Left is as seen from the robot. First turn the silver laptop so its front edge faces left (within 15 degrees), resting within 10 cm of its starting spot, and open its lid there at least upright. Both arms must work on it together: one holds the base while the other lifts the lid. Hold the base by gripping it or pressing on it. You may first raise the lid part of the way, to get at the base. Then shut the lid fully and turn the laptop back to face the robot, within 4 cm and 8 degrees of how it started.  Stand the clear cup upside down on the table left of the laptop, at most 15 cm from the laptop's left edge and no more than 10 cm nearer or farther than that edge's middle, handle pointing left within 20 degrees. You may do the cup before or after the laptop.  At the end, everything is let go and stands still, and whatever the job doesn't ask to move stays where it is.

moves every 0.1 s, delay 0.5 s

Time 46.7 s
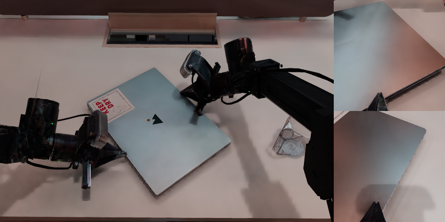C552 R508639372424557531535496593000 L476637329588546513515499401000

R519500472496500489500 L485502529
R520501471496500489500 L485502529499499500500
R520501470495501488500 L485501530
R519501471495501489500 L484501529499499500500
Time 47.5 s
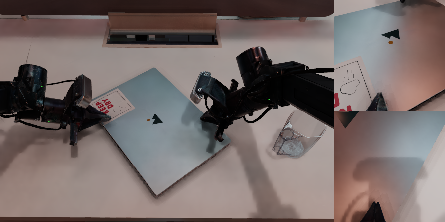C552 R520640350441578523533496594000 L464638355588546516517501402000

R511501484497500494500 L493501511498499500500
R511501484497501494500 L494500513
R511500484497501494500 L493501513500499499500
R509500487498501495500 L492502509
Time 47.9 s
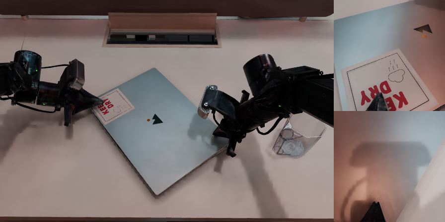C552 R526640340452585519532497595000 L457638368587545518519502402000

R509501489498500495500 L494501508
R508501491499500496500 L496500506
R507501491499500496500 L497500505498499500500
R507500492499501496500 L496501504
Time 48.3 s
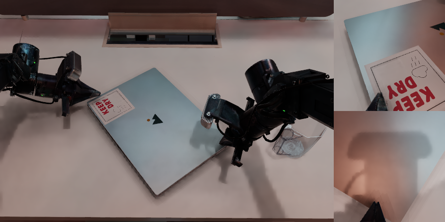C552 R529640334458589516532498595000 L455638374587545519520502402000

R507500492498501496500 L495501505
R507500493498501497500 L496502504
R506501494 L497503502
R505500496 L498502500
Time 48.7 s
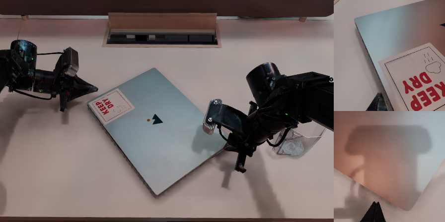C552 R531640330461591515531498595000 L452638378587545520520503402000

R504500498
R504500498 L498501500
R504500498
R504500498
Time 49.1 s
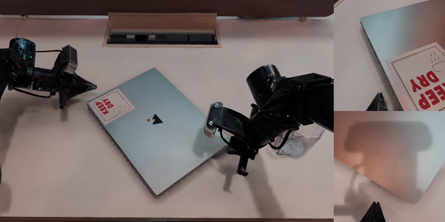C552 R532640328463592514531498595000 L451638380587545521522503402000

R503500499
R502500499
hold
hold
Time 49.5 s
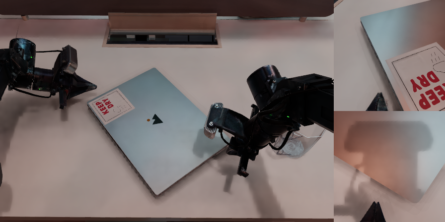C552 R532640328464592513531498595000 L451638380587545521522502402000

hold
hold
R499508500499500498500 L501509500500500500500
R497516500499500496500 L502518500
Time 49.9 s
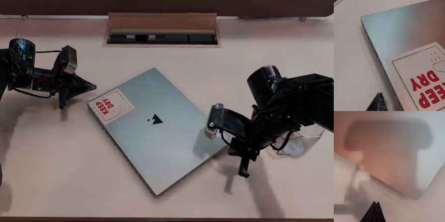C552 R533640328465593513531498595000 L451638380587545521522502403000

R495518502498500495500 L503519499
R494516503499500496500 L505515497500501500500
R495508506 L506507496
R495504507 L506498495
R496502508 L506495498504499502500
R496502507 L507495498503500501500
R496501508 L507496496
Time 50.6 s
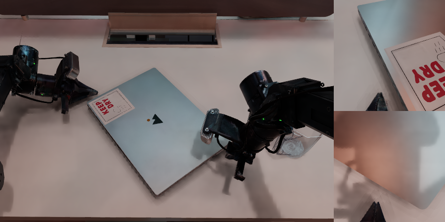C552 R532645328469594512531498595000 L451645379587545520522499403000

R495501508 L508496494
R495502510 L509496490
R494501515 L512496485
R497499518502499502500 L511496479498503498500
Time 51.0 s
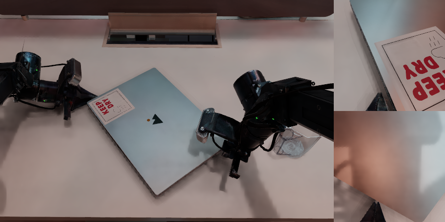C552 R531646330470595512531497595000 L452647377587545520523499403000

R500498520504499503500 L510497473497505497500
R501497522506499503500 L511497468496506495500
R501497522506498503500 L512497466496506495500
R500497522506497503500 L513497466496507495500
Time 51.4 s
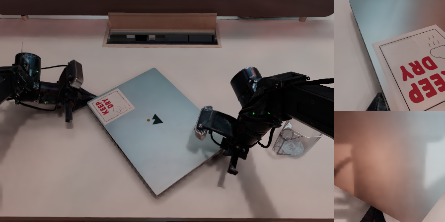C552 R531647331472596509531500595000 L453647376585547524525504403000

R500497522505497504500 L515497465495507494500
R499497521505498504500 L516497464495507494500
R498497521505498504500 L517497463495507494500
R497497520505497504500 L518497463495507494500
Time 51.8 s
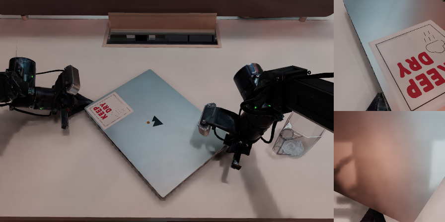C552 R533647333473596507532502595000 L451647371584549525525506403000

R496497520505497505500 L519496463494507494500
R495497520504497505500 L520496464495507494500
R494497520504497505500 L521496464495507494500
R493497519504497505500 L522496464495507494500
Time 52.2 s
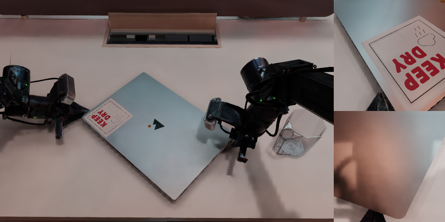C552 R537647337474596507531501595000 L449647363584549524523507403000

R492497519504496505500 L523496465495507494500
R492497519504496506500 L524495465496508494500
R491497519504496506500 L525495465496508494500
R490498518503497506500 L526495464496508494500
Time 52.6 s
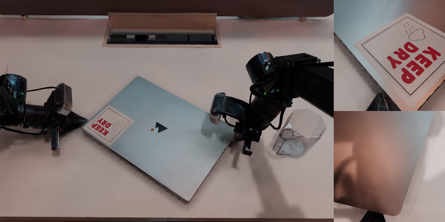C552 R540647342475596508530500595000 L450647355584549521521506402000

R500500500500500500500 L500500500500500500500
R500500500 L500500500500500500500
R498499499 L502501499
R499498502 L503500495
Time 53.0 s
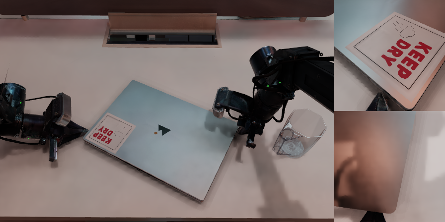C552 R543647346475596508528500596000 L451647348585549519519505402000

L501500498
L501500498
L501500498
L501500498
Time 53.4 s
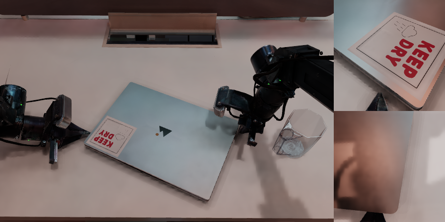C552 R543647347475597507528500596000 L452647347585549518518505402000

hold
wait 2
R499500496500499502500 L500499501499501499500
R498500491501499503500 L500497503498503498500
R497498488502500505500 L500496504497504496500
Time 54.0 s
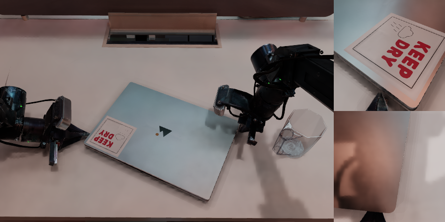C552 R543647347475596508528499596000 L452647346586548518518505402000

R497496490504500505500 L502496502497504495500
R495497498503500504500 L505496497498503495500
R494498505 L507496494499502496500
R493499508 L509497492500501497500
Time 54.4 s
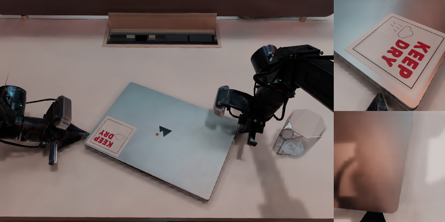C552 R543647346474596507528500596000 L452646346585549517517504402000

R491501508 L511496492500500497500
R491502510 L514495488499501497500
R490500514 L517495482498502496500
R491499517503499503500 L518495477497503495500
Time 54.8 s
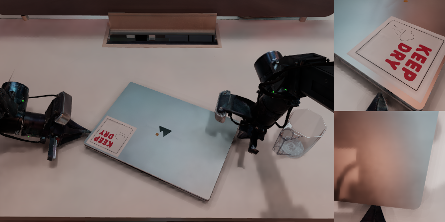C552 R542646343470595510527499596000 L452646347587548513514501401000

R491499519504498504500 L520495474496503494500
R491498519504498504500 L522495472496504494500
R491498519504498505500 L523496471496504494500
R490498517503498505500 L523495472496505494500
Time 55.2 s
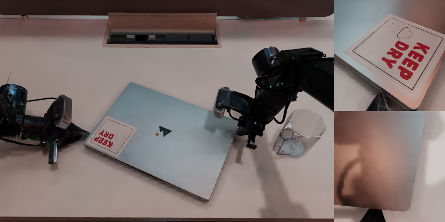C552 R542646345472596508529501596000 L452646346586549516516505401000

R489498515503498506500 L524495474496505493500
R487498512503498506500 L523495476495505493500
R486498511503497506500 L522495478496505493500
R495484503502497506500 L507481488496505493500
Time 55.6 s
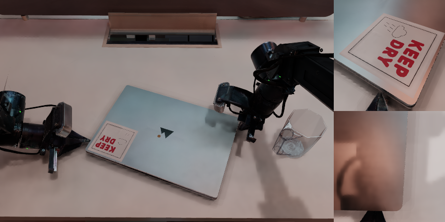C552 R543646350474596508529500596000 L453646340585550518518506402000

R505469496502497507500 L491467498496505493500
R504473495502498506500 L493470499497504493500
R501485498501499502500 L496485499499501495500
L501497497499501497500
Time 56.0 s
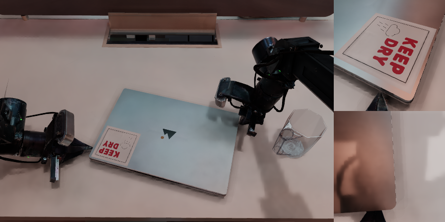C552 R544646353475596509530499595000 L455646335584550518518506402000

R500502499 L502497499500501497500
R501503499 L502497500
R501503499 L502496501
R500502500 L501498501
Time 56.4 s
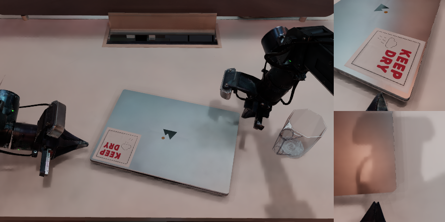C552 R545638353470595511528498596000 L453638334587548513514501401000

hold
hold
hold
hold
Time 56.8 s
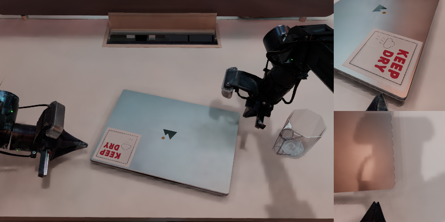C552 R545638353470595510528498596000 L453638334587547512514501401000

R500482497500496498515 L498483497499499500514
R500466494500493495515 L497466494497499499507
R503459491499491493526 L499463493493496498517
R504463487498490493517 L501472493488493497513
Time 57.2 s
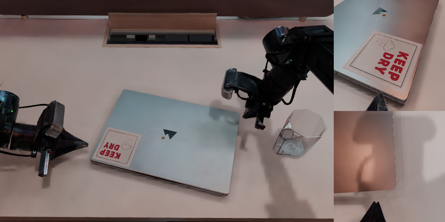C552 R545639353470595510528499596000 L454638334588546512513500401000

R505480488497494495509 L501487495489494498509
R511485487498494494516 L503487494488494498518
R517483487499492492515 L505482492486493497517
R526481484501490491523 L506477492484492496526
R531483481501489491516 L506477492483491496518
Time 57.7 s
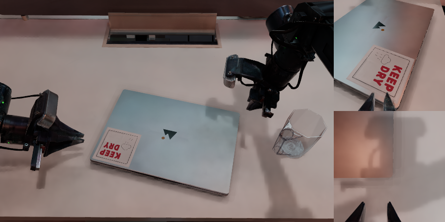C552 R546626352474596510519496598025 L454628332589544512516495401015

R536488483501490491522 L505480492484492496526
R532492486501491492515 L504483494487493497518
R526495488501492494508 L504486495489494497509
R516496494501495496500 L502491497493496499500
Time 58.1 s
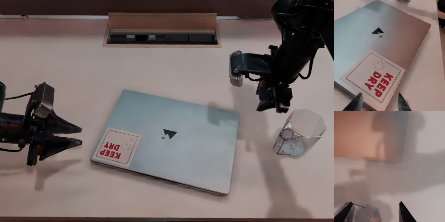C552 R549619347480598506509496600047 L455622330589543513524479405040

R513496496501496497515 L502492498495497499518
R514496494500497496515 L502493498495497499518
R513496493500496496508 L502492498496497499509
R511496494500497497500 L501493499496497499500
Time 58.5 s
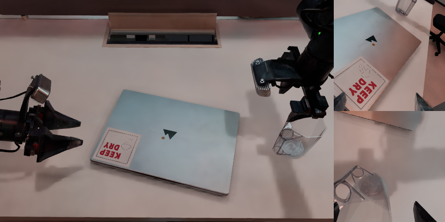C552 R562615341488599504497496600073 L456615328590541513531461413069

R511497495500498497500 L501494499497498499500
R510497496500498497500 L501495499498498499500
R509497496500498497500 L501495498498498500500
R509497495500498498500 L501494499498498500500
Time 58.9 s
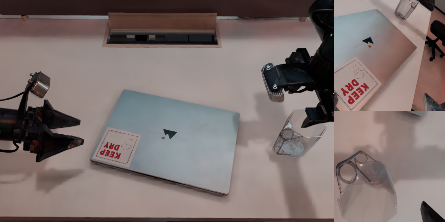C552 R567615339492600503491496600087 L457613327590540514533454418086

R508497495500498498500 L501495499
R506497498 L500497500
R503497499
R502498499
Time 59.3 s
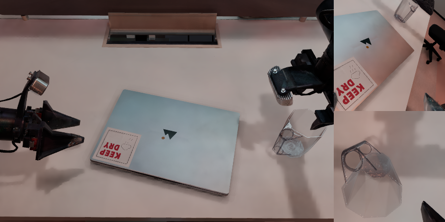C552 R570614337494600502488497599087 L458611326591540514535449421087

R502498499
R502498499
R502498500
R501498500
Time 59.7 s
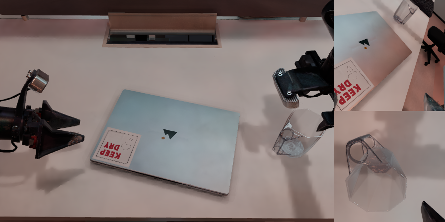C552 R572614336495600502486497599087 L458610326591540514535448422087

hold
hold
hold
hold
hold
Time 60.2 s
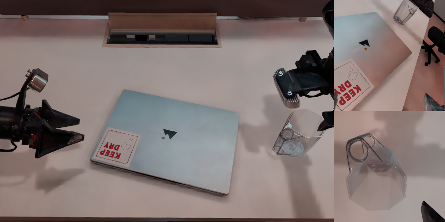C552 R572614336496600502486497599087 L458610326591539515535448422087

hold
R503511499499501500500
R505522499498503500500
R504518501
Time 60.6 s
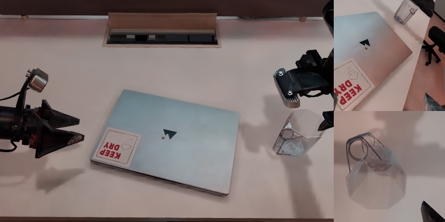C552 R573613336496600502486497599087 L458610326590540515536448422087

R502516502
R501519502
R501519502
R501511503
R501508502
R500509501
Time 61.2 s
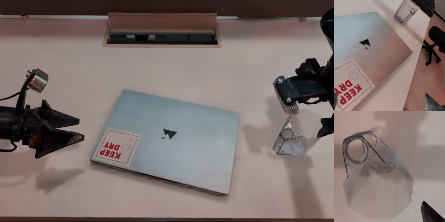C552 R574619335496600500488499599087 L458610326590540515536448422087

R500510501
R500509502
R500508502
R500509501
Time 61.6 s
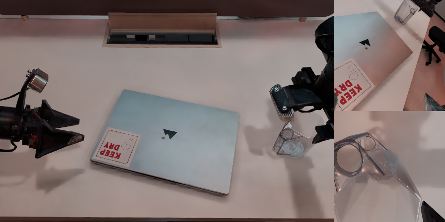C552 R574625335496600500488499599087 L458610326590540515536448422087

R500509501
R500505501
R500503501
R500502500500500500473
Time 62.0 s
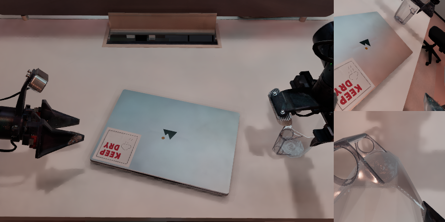C552 R574628336496600500488499599087 L458610326590540515536448422087

R500502500500500500473
R500502500499500500485
R500501500500500500486
R500501500500500500486
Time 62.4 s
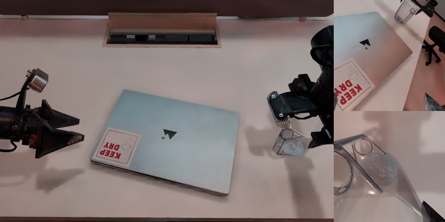C552 R574630336496600501488499599087 L458610326590540515536448422087

R500501500500500500486
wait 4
R498486499 L503498498495499498500
R496471499 L506496497490497497500
R496472498 L506496497491497497500
R490481494502498505490 L507495497491497496500
R483485491506495510490 L508494496489497495500
R474484493511492514490 L509492496487496494500
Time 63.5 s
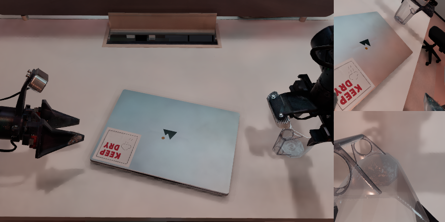C552 R574629336496600501488499599075 L458610326590540515536448423087

R470485495513491516490 L510492495486496494500
R468488496514491516490 L510492495486496494500
R466488496514490516490 L510492496486496494500
R465486497514490516490 L510492496486496493500
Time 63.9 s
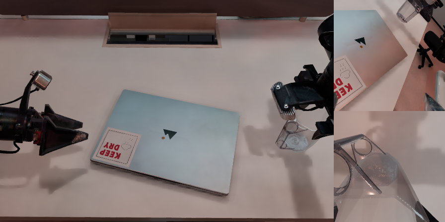C552 R573622334493600502488497599075 L460609325591539514537438431087

R466486496514490517490 L510492496486497493500
R466486495514491517490 L510492496486497494500
R465485496515491517490 L510491496486496494500
R465484496515490517490 L510491495487496494500
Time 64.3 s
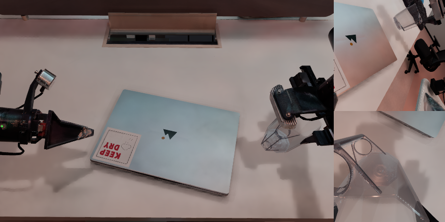C552 R564618330475596514480481596075 L464607324592536513537425445087

R465484496515490517490 L510492496487496494500
R465483496515490518490 L510492496486496495500
R465482495515490518490 L509492496486496495500
R465481495515490518490 L509492497487496495500
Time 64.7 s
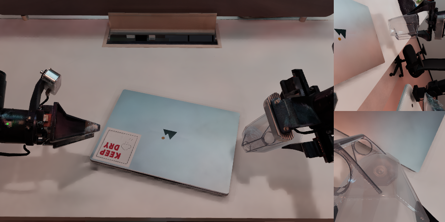C552 R553616326455586524476463590075 L467606322594532512534414461087

R465481494515490518490 L509493497487496495500
R465481494515490518490 L509493497487496495500
R466480494515490518490 L509493498486496495500
R466479494515490518490 L509493498486496495500
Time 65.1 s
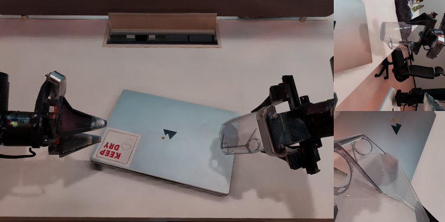C552 R542613323437571530476444580075 L471604320595528513530407478087

R466478493515489518490 L509494498487495495500
R467478492515489518490 L509493498487495496500
R468478491515490518490 L509493499487495496500
R479481495510493512490 L505495500492496497500
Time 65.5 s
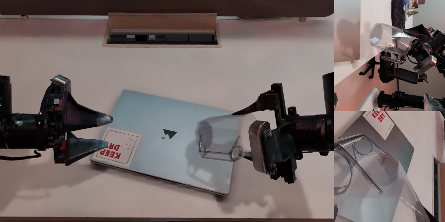C552 R531611319421552533480429567075 L474602318596523513524403496087

R481483496509493511490 L505496501493497497500
R481487495509493511490 L505496500493497497500
R480487493510493511490 L505496500493497498500
R487486496508495507490 L503497501495498499500
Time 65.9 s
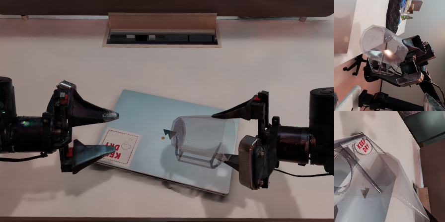C552 R521608316411533530488418556075 L477600317597520514518402512087

R490488497506496506490 L503497501496498499500
R490491497505496506490 L503497501497498498500
R490492496505496506490 L503497501497498498500
R491491497506497506490 L502497501497498499500
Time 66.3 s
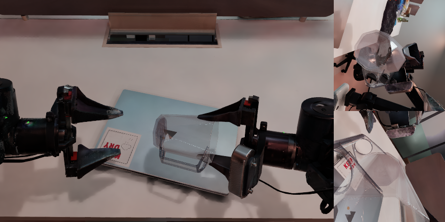C552 R512605313404515525498411545075 L480599316597517515513404525087

R491491497506497505490 L502497501498498499500
R491491497505497505490 L502498501498498499500
R492491498505497505490 L502499502497498499500
R494493499504498504490 L502498502
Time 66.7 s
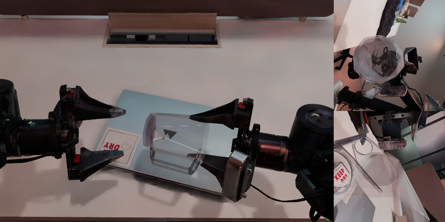C552 R509603312403507522502408540075 L481598315597516516511406532087

R497494499503499502490 L501499502
R499495500 L500499502
R499496500 L500499502
R499496500
